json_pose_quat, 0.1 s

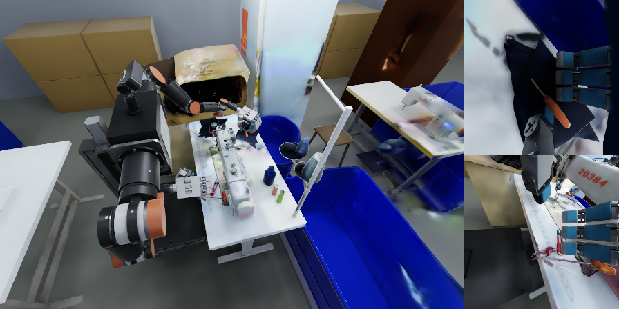R 198 -106 132, 5 65 -76, -78 50 38, 39, tips -99 -64 137, -103 -117 138, -75 -130 133, -49 -146 130. L 623 312 27, -9 8 -99, 97 -22 -11, 16, tips -101 70 132, -89 99 125, -62 112 121, -34 124 113. Camera 230 -777 1038, 16 65 -74, 97 -24 0
{"right": {"position": [0.198, -0.106, 0.132], "rotation": [0.169, -0.396, 0.850, 0.303], "gripper": 0.039, "thumb": [-0.099, -0.064, 0.137], "index": [-0.103, -0.117, 0.138], "middle": [-0.075, -0.130, 0.133], "ring": [-0.049, -0.146, 0.130]}, "left": {"position": [0.623, 0.312, 0.027], "rotation": [0.059, -0.782, -0.620, 0.011], "gripper": 0.016, "thumb": [-0.101, 0.070, 0.132], "index": [-0.089, 0.099, 0.125], "middle": [-0.062, 0.112, 0.121], "ring": [-0.034, 0.124, 0.113]}}

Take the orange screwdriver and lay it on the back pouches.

{"right": {"position": [0.199, -0.106, 0.132], "rotation": [0.169, -0.396, 0.850, 0.302], "gripper": 0.042, "thumb": [-0.099, -0.065, 0.137], "index": [-0.103, -0.116, 0.138]}, "left": {"position": [0.623, 0.313, 0.030], "rotation": [0.059, -0.782, -0.621, 0.011], "gripper": 0.028, "thumb": [-0.101, 0.069, 0.133], "index": [-0.092, 0.104, 0.128], "middle": [-0.065, 0.117, 0.125], "ring": [-0.037, 0.129, 0.117]}}
